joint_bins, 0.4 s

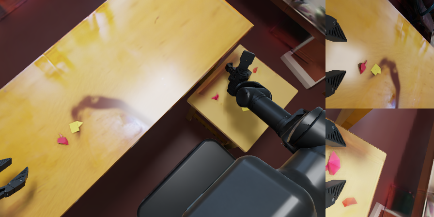R joints 10 -20 -6 -64 -60 -1 -37, 286 -575 -259, 28 -58 -77, -91 -42 -1, 65. L joints -29 56 -15 -79 13 19 -81, 505 343 113, 24 -66 -71, -94 -34 0, 56. Camera 198 21 904, 16 -16 -97, -69 -72 0

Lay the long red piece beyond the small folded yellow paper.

128 128 128 128 128 128 128 147 128 128 128 128 128 128 128 136
